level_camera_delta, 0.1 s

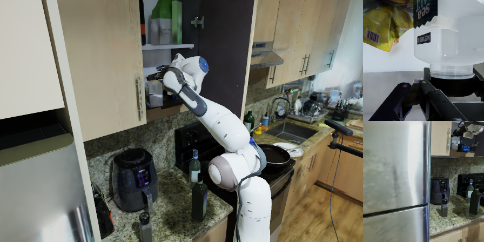R -154 214 1134, -72 29 63, -66 0 -75, 54. Camera 1019, 0 38 93, 100 0 0

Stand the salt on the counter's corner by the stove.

R504494497500500500460
